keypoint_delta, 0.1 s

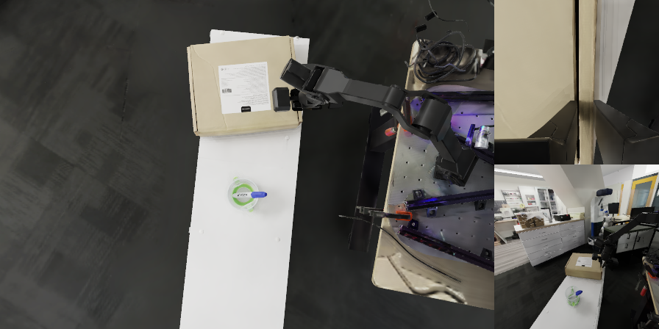R 145 1429 271, -20 98 -2, 97 21 9, 8. Camera 1530, 0 100 7, 100 0 0

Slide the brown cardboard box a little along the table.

R496498491508502503493498500
